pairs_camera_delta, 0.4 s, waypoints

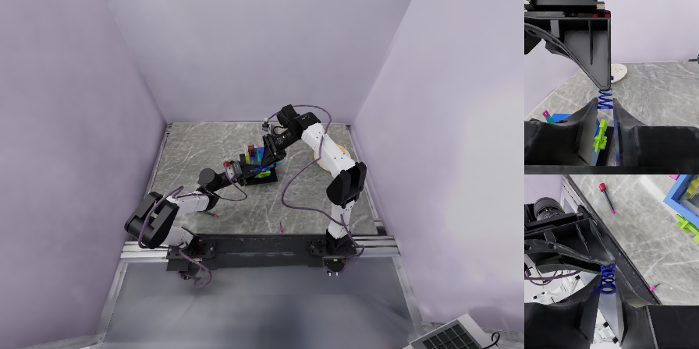R 9 -44 824, -75 46 47, 55 3 84, 20. L -17 -23 828, 92 -38 0, 37 89 -27, 20. Camera 937, 2 -53 -85

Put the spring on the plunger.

R: position x=+0 y=+0 z=+1 grip=-20 | L: position x=+0 y=+0 z=-1 rotation rx=+0.0 ry=-0.3 rz=-0.4 grip=+13
